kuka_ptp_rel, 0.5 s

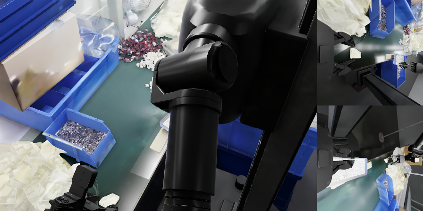R joints 58 -53 12 -133 5 6 24, 92 -85 50, 20 74 -64, 96 -27 -1, 2. L joints 30 59 -1 -93 5 -20 -64, 217 303 18, -5 -68 -73, -100 7 0, 54. Camera -135 698 948, 29 -64 -71, -91 -41 0

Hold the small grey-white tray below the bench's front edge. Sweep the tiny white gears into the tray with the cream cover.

R: PTP_REL {A1 -10.87, A2 18.95, A3 -0.32, A4 -5.34, A5 -4.94, A6 21.87, A7 -6.61}
R: GRIP(0.0)
L: PTP_REL {A1 8.02, A2 2.86, A3 7.81, A4 -6.14, A5 3.09, A6 2.36, A7 0.22}
L: GRIP(67.4)
